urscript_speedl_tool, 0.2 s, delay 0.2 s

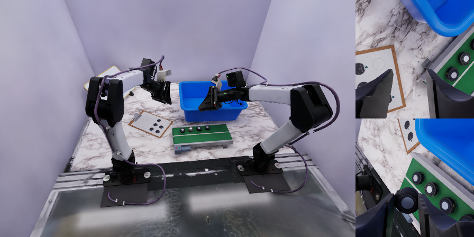R 128 537 663, -86 43 26, 51 74 44, 28. L -54 543 721, 62 68 39, 74 -35 -57, 39. Camera 710, 0 68 73, 100 0 0

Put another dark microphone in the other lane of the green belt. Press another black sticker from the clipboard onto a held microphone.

speedl(in_tool([-0.044, 0.051, -0.024, -0.36, -0.25, -0.53]), a=5) # right
rq_move(213) # right
speedl(in_tool([-0.011, -0.057, 0.038, 0.43, -0.37, -0.47]), a=5) # left
rq_move(141) # left
